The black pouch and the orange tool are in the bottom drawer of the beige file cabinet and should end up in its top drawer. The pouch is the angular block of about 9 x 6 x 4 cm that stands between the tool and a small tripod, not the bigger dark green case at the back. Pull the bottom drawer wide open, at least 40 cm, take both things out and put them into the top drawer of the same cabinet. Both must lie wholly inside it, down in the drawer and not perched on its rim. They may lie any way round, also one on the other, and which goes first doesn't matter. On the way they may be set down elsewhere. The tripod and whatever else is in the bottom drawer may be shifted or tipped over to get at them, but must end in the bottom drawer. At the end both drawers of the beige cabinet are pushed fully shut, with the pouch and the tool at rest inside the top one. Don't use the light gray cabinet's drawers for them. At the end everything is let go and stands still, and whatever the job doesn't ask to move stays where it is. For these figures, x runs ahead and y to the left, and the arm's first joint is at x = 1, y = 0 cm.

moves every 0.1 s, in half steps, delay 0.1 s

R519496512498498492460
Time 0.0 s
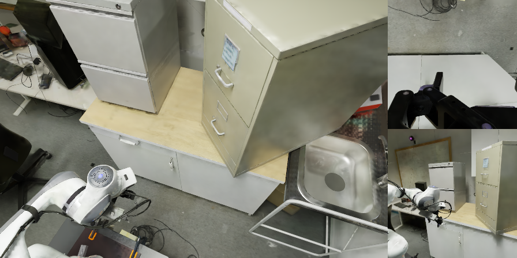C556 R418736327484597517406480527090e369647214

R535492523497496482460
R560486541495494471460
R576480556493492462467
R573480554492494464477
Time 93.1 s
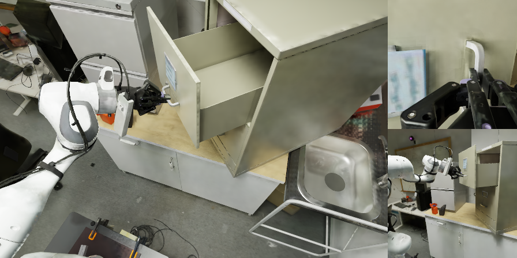C556 R477637374584542536463591482012e387637240

R376504442502496504490
R377504443503496502490
R379504444
R379506444
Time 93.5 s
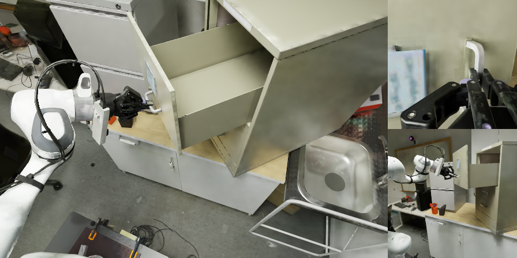C556 R461637367584541536463591482012e384640230

R380506442502496504490
R380506442502496504490
R380506442502496504490
R380506442503496507490
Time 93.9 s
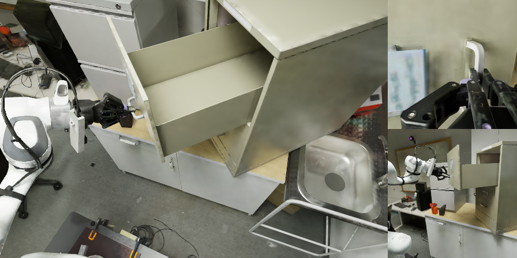C556 R449637361584540536464591482012e382642223

R380506442503496507490
R380506442503496507490
R382506443503496507490
R384506444503496507490
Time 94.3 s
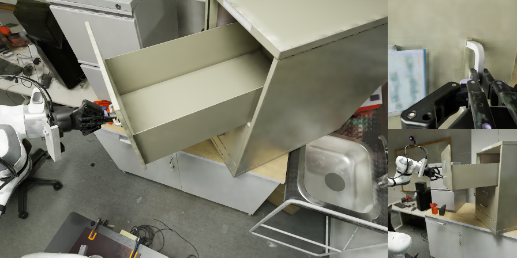C556 R436637355584540536464591482012e380645217

R390508446503496507490
R400508452503496507490
R413508458503496507490
R426508464503496507490
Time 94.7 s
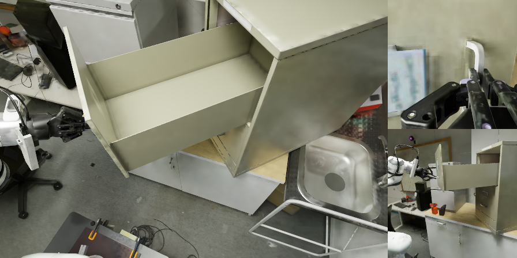C556 R423637349584540536464592482012e379648212

R437508469501496506490
R446508473501496506490
R454508475501496506490
R457508477500496507490
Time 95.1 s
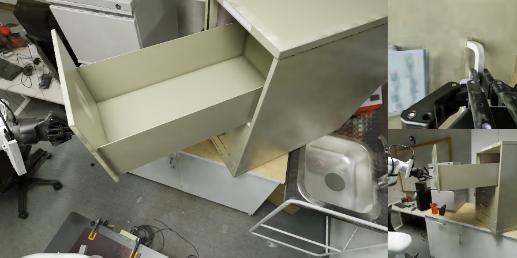C556 R418637347584540536464592483012e378649210

R459508479500496507490
R459508479500496507490
R457508477500496507490
R459508479500496507490
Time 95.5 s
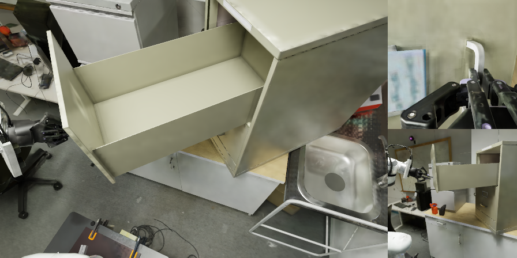C556 R415637346584540536464592483012e378649209

R464508482500496507490
R469508482500496507490
R474508486500496507490
R475508487500496507490
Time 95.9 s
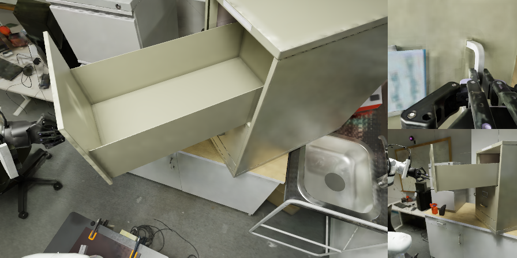C556 R414637345584540536464592483012e378650209

R475508487500496507490
R475508487500496507490
R475508487500496507490
R475508487500496507490
R480504490500496507490
R485502493500496507490
R485502493500496507524
R484502492500496507524
R485502493500496507523
R494506491500498507514
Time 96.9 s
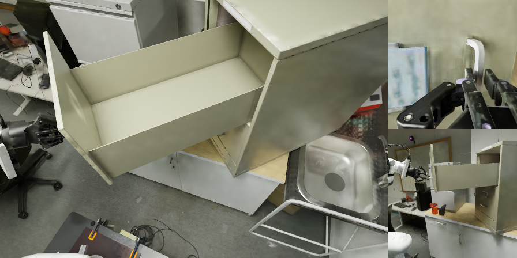C556 R412636345584539538465592483030e378650209

R503512492499500509505
R506514494497502508500
R507514497497502508500
R507510497498502506500
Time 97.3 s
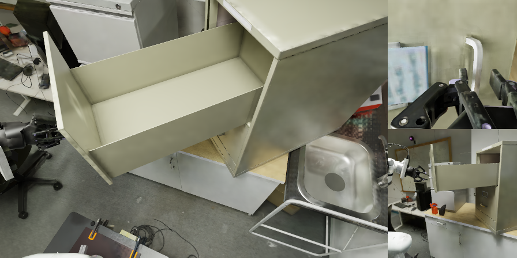C556 R412636344583540538463592483035e378650208

R506506499
R502504501
hold
hold
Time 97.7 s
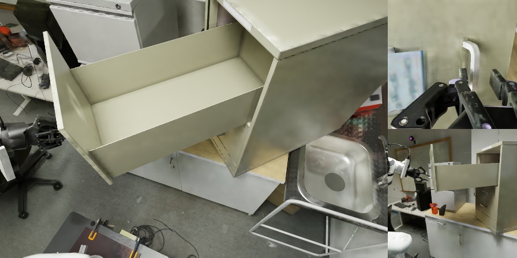C556 R412637344582542538462591483035e379650208

R479486492500500500515
R460474484500500500515
R444484507495492504540
R435500534490484508540
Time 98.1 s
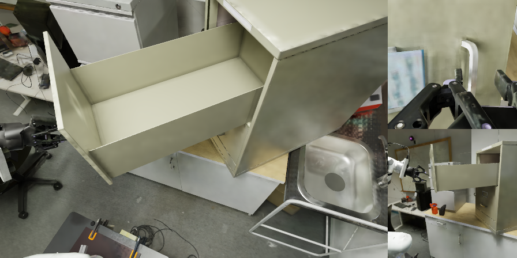C556 R407636343581544540460590482053e380650209

R437516557485480512540
R440524571482478513534
R441528581481478514526
R450522575484478511517
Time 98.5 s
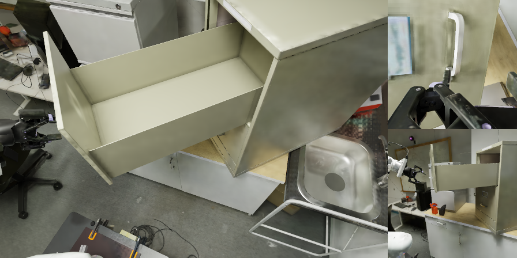C556 R398641351573553543456585471086e381646214

R452524579485478512509
R453528581485476512500
R460524570488478511500
R461528572487478513500
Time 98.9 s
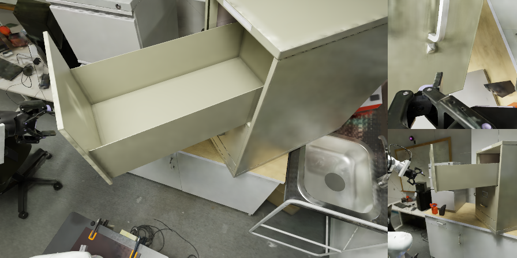C556 R391646361565561545453579461090e382643222

R459530576487478513500
R455536581486476515500
R455540585486476515500
R456542588485476516500
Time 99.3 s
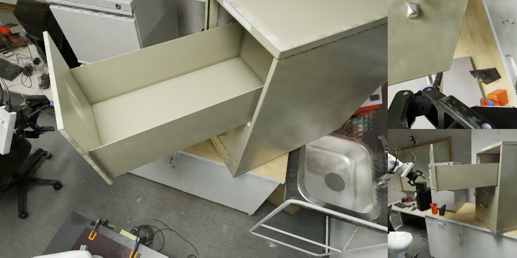C556 R385652369557568546452573451090e383640229

R457544589485478516500
R460544588486478515500
R460544588486478515500
R460546588486478515500
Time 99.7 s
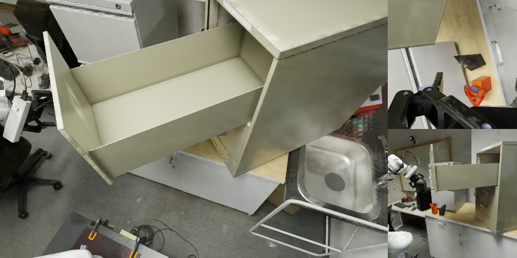C556 R379661380546577544451564441090e383637238

R462546589486478515500
R464546589486478515500
R466546590486480515500
R471548590488480516500
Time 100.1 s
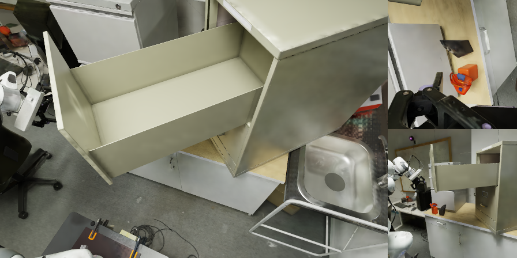C556 R373670390536584541452554431090e382636249

R474548593488480516500
R478550593488480516500
R485550595489482517500
R489552595489482517500
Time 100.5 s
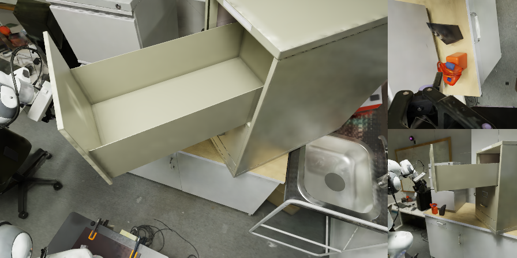C556 R368680402523591535453542422090e380636263

R493552596492482516500
R499554594492482516500
R505554593492484516500
R509554594494484517500
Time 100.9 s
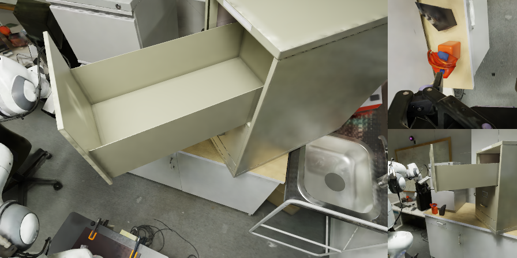C556 R367689412514594530456533417090e379638274

R515554595494486517500
R520556596495486518500
R522558595496486517500
R525560594496486517500
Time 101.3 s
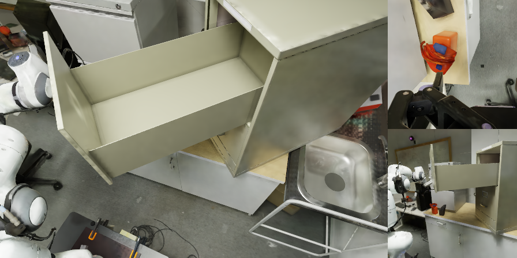C556 R367701423501597524459522412090e378642287

R528560594498486518500
R529560592498486518500
R533562590498488518500
R533560585499488516500
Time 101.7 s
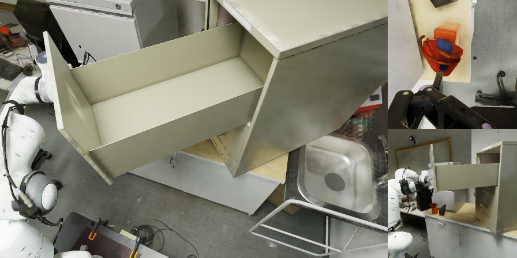C556 R370712434491598520463516409090e379648299

R530554576500490514500
R526540564501490513500
R521530552501492513500
R521520542502492511500
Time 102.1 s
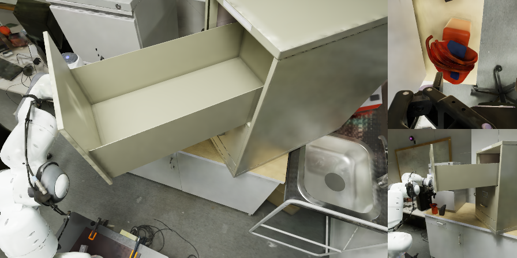C556 R372720441484597519465512407090e381655308

R521514535502494508500
R521510530502494508500
R520508525501496506500
R521508523501496506500
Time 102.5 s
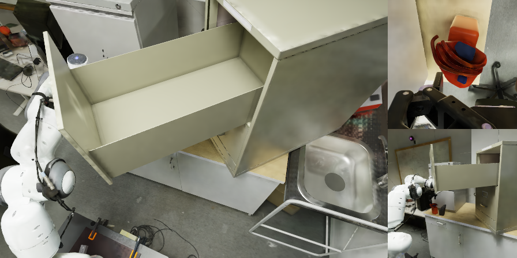C556 R372723444481597518467511406090e382658312

R521506523501496506500
R519506522503496507500
R520506520503496507500
R520502517502498504500
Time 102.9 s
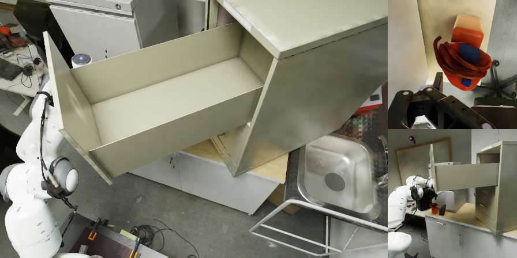C556 R373725446479596517468510406090e382660314

R519498512
R517494511
R516492508
R516490508
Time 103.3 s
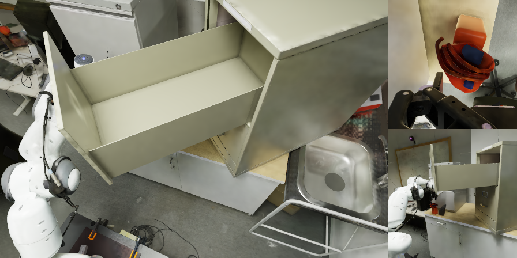C556 R373726447478596517468510406090e383661315

R517492506
R516494505
R512496503
R505498503
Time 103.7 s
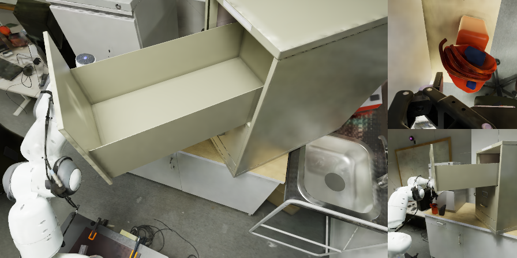C556 R375725447478596518468510406090e384661315

R499500502
R496502500
hold
hold
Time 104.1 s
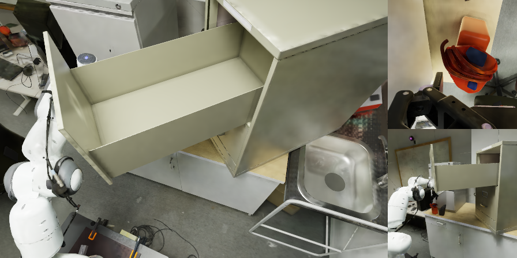C556 R375725448477596518469510406090e384662316

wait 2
R499518502503502499500
R498534503507504497500
R493560507509506496500
R486580510509506496500
R483586508507504497500
